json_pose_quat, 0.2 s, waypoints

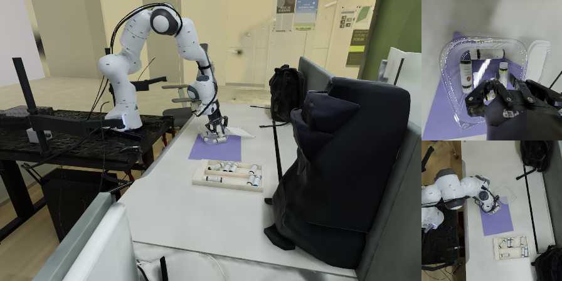R 503 102 28, 26 16 -95, 82 48 30, 31. Camera 682 -1194 570, -16 90 -41, 98 18 0
{"arm": {"position": [0.503, 0.102, 0.028], "rotation": [0.071, 0.492, 0.857, 0.136], "gripper": 0.031}}

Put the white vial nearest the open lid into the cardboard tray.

{"arm": {"position": [0.496, 0.097, 0.022], "rotation": [0.074, 0.485, 0.861, 0.135]}}
